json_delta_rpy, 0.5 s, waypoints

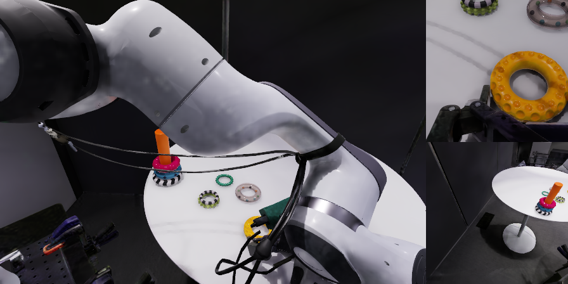R 542 -300 12, 22 75 -62, 95 -30 -3, 88. Camera 190 -492 494, 60 64 -48, 72 -69 -2

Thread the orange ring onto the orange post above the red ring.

{"arm": {"position": {"x": 3.5, "y": 0.9, "z": 1.8}, "rotation": {"roll": -0.1, "pitch": -1.4, "yaw": -0.6}}}
